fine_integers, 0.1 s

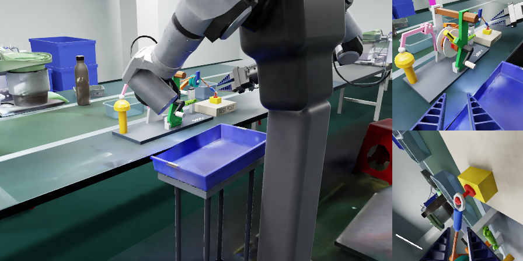R 446 -246 117, 84 32 -43, -53 39 -75, 23. L 244 280 205, 64 -72 -27, -74 -67 0, 29. Camera -569 1004 473, 64 -69 -33, -73 -68 1
44633,-24566,11693,-12671,15964,-3932,2266,24359,28009,20472,19883,-8848,15035,2899

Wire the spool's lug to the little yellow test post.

45238,-24369,11338,-12165,16072,-3633,2260,24346,27996,20477,19892,-8838,15031,3042
